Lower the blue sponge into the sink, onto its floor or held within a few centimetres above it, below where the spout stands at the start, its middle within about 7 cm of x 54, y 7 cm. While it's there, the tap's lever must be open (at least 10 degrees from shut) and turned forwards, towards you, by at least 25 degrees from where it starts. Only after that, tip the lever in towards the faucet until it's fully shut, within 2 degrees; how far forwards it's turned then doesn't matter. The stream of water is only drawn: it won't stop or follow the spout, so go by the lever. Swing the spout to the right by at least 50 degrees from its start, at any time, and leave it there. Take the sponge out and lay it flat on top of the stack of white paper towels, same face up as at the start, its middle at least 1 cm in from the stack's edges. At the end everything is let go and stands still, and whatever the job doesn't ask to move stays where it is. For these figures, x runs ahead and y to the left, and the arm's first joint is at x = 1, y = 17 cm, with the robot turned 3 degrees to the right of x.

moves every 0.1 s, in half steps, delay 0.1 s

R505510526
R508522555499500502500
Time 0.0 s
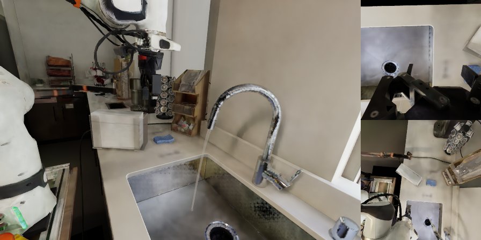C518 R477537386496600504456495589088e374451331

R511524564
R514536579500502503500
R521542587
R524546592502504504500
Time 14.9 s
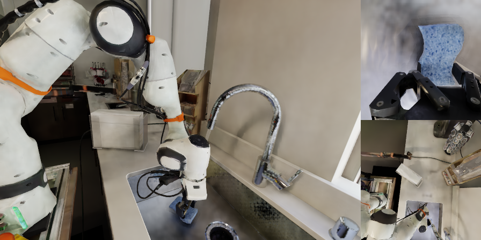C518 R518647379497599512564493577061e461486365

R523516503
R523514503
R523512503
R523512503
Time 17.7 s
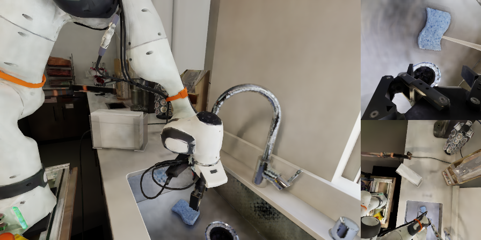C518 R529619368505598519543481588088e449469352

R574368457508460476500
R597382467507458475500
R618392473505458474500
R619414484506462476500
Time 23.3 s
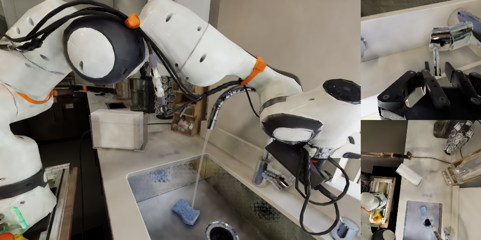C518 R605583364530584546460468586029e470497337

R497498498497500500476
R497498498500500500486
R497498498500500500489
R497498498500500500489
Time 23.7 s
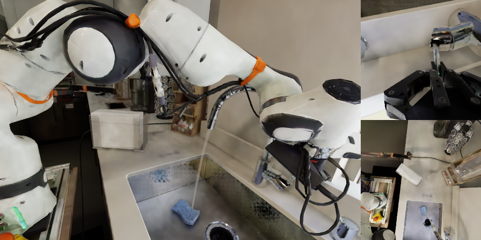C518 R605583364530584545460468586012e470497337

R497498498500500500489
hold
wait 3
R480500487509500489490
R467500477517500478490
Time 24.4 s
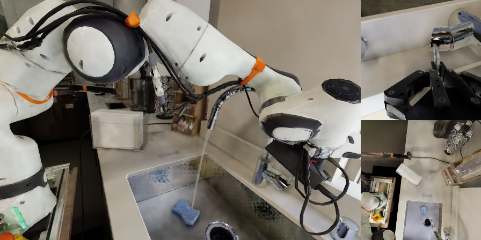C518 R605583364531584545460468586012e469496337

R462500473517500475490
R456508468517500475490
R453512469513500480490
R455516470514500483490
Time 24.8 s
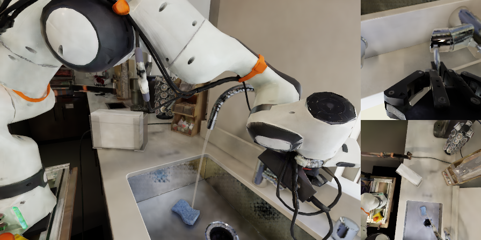C518 R603582362542575552456466583012e466491332

R458518472511498486490
R463520476510498487490
R469518478507498491490
R483512486505498491490
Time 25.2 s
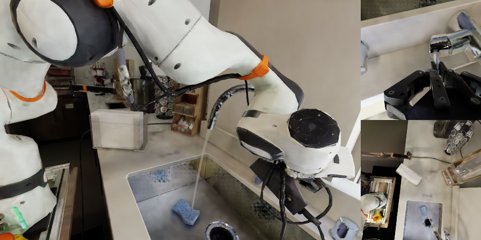C518 R599583360548567556454465581012e464488326

R495504494505498491490
R499504494505500494490
R501502496504500495490
R501502496
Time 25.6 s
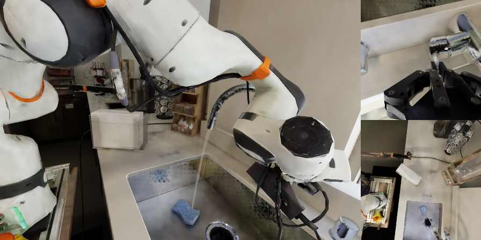C518 R598583359550565558452465581012e463487324

R502502497
R502502497
R502502497
R502502497
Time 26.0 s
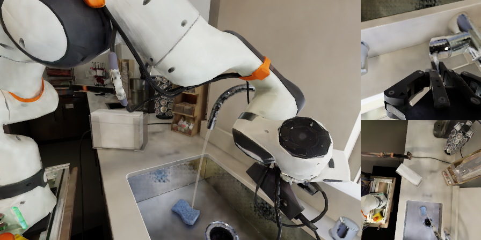C518 R598583359551564558452465581012e462487323

R504502495
R505502496
R505502496
R505502496
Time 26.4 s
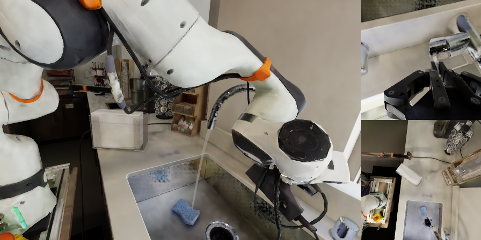C518 R597583359551563559451465580012e462487322

R505502496
R505502496
R498496503492508494490
R491490508484512488490
R484486511477516484490
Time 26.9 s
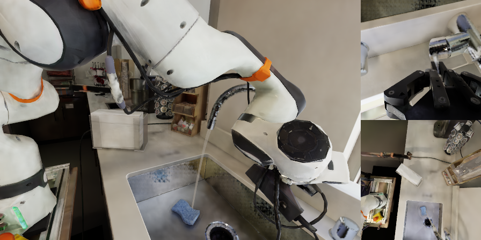C518 R597583359552563558452466581012e462487322

R486488512479514488490
R485488513480514490490
R485488516482512491490
R484488518482512491490
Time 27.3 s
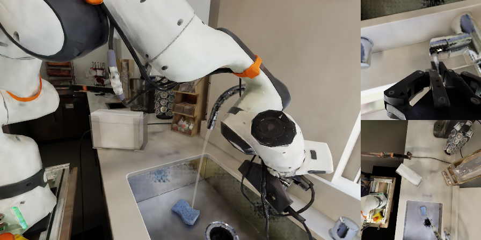C518 R596582360559564549456475586012e460484323

R482488519482512491490
R480488522483512489490
R481490521486508492490
R484492518491504495490
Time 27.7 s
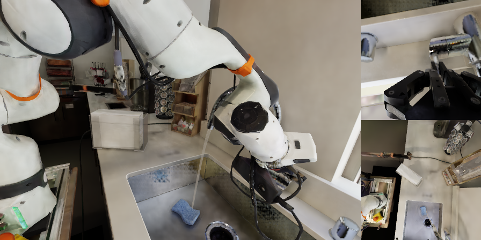C518 R594581360566565539461485591012e460483324

R488494516
R491494515
R491494515
R491494515
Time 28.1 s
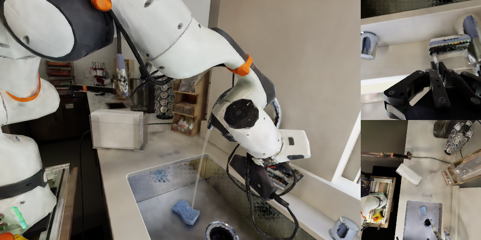C518 R594581361567565536462488592012e460483323

R491494515
R491494515
R491494515
R491494515
R491494515
R491494515
R491494515
R491494515
R470480499498504506540
R447468484499510512540
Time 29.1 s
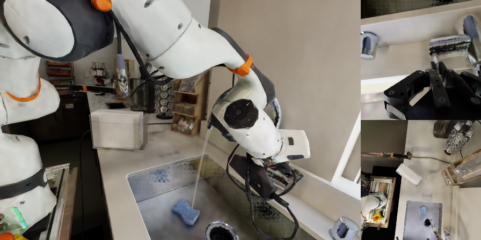C518 R594581361567565536462488592012e459482324

R445466483497512513540
R429460478499516517540
R418460482500520520540
R407464486502520524540
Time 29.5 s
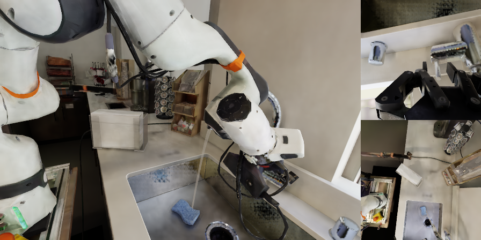C518 R587581356565569531468487594046e455477326

R399476493502520524537
R396484497503520525527
R392492502503522525518
R419490506504516518509
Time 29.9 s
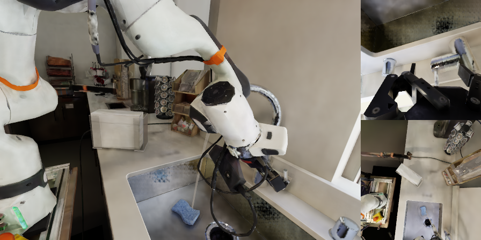C518 R574582353560577524480485597084e449468333

R422496513504516518500
R424504517504516518500
R418514517505520519500
R438506520505514514500
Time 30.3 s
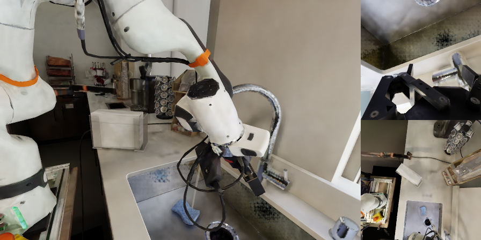C518 R562586352554582519491483598088e444464338

R440510525505516514500
R442514526503518515500
R435526528502522517500
R452514526503518512500
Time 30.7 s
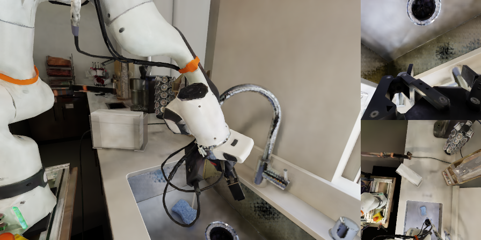C518 R551592353547586517500481598088e442462342

R455518531501520511500
R459522534501522511500
R453532537499524514500
R469520534500518510500
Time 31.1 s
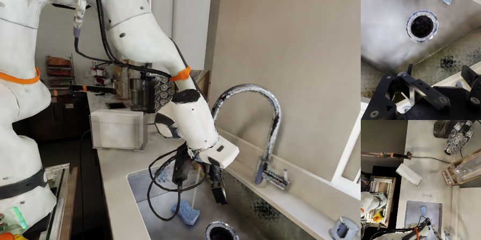C518 R542599356541590513512480597088e442462346

R472528539498522509500
R474536540500524510500
R470550545497528513500
R468560551496532515500
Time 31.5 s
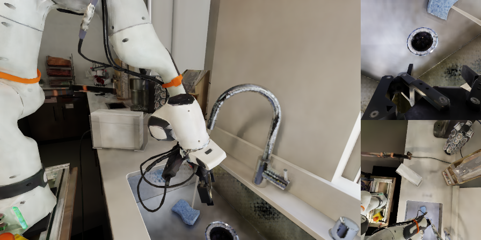C518 R535606360535593509523482596088e442463354

R470566558495534516500
R475562559496532515500
R477564558496532515500
R483566558498532516500
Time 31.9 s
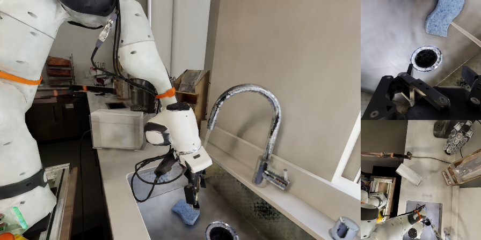C518 R527617366528596502539487591088e443467366

R490564555498530516500
R499564553497528513500
R506560551499526512500
R510554546498522509500
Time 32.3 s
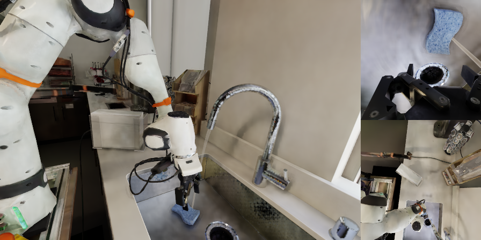C518 R520627371519598496553493585088e444474377

R514546541499518507500
R517534536501514506500
R519526535502512504500
R521518534502510504500
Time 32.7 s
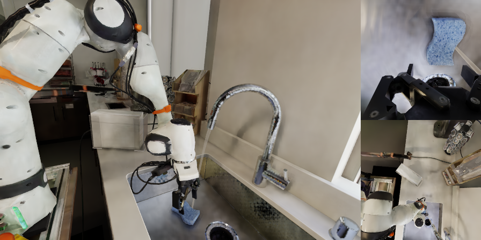C518 R518635374515599494560496580088e446480383

R520514536503510502500
R520512536502508501500
R517512536502508501500
R516512535502506501500
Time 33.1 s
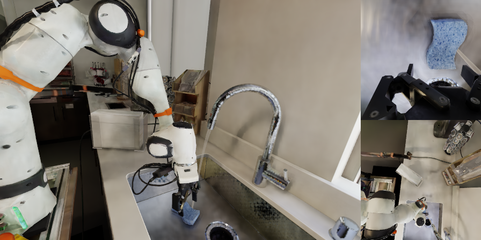C518 R518638374513599493562497578088e447483385

R516512535502506501500
R519506535502506501500
R519500535504506501500
R520496533
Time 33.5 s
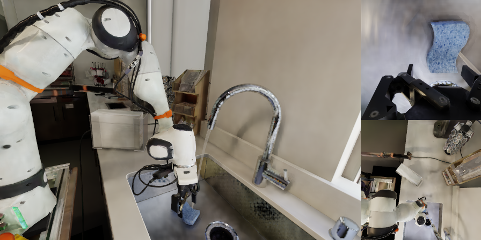C518 R518641375512599492563499577088e448484386

R519492530
R519492530
R519492530
R518492526
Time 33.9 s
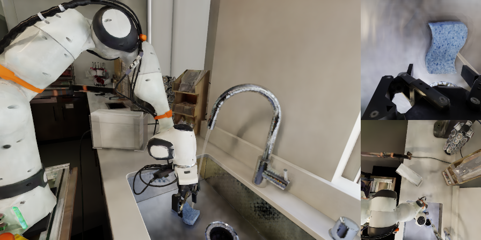C518 R518641376512599493564498577088e448485387

R512494517
R504498508
hold
R498504496
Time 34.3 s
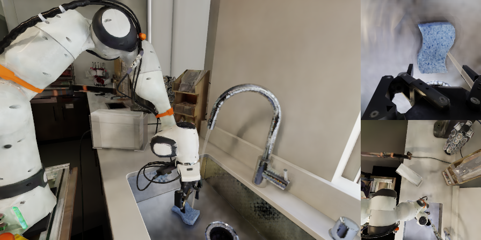C518 R520640379512599494565497576088e447485387

R498502496
hold
hold
hold
